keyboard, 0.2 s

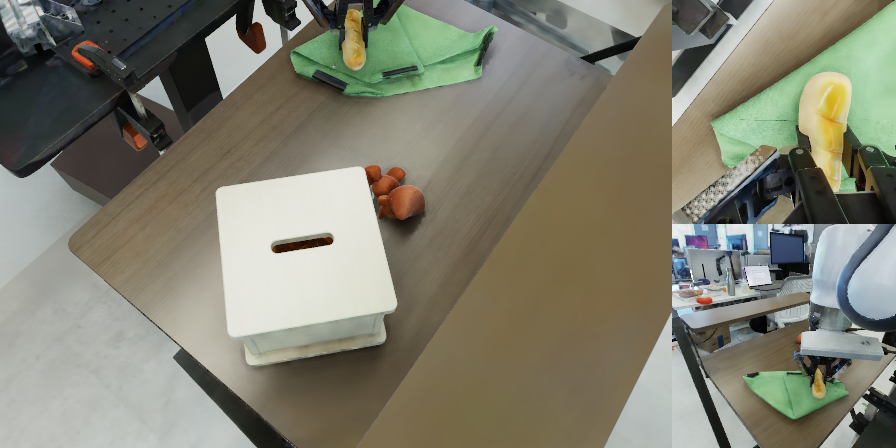R 22 510 538, 0 100 0, 100 0 10, 27. Camera 542, 0 89 45, 100 0 0

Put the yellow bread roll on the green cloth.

-
